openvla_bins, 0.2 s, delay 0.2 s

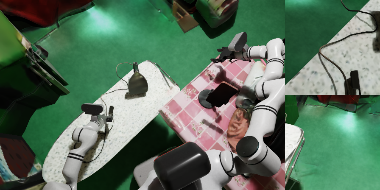R 400 -214 1129, -45 -12 88, 57 -80 19, 64. L -194 113 1128, 11 -14 98, 99 10 -10, 30. Camera 1211, 0 -27 -96

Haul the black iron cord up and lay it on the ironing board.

128 128 128 128 128 128 255 128 128 128 128 128 128 117
